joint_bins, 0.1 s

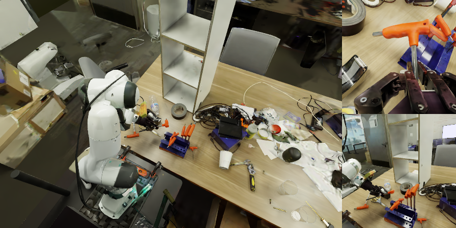R joints 19 30 10 -137 -78 123 -37, 438 59 125, 33 -71 -62, -76 -59 26, 9. Camera -58 -324 1236, 48 26 -83, 49 -87 1

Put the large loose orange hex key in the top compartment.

128 127 128 127 128 129 128 0
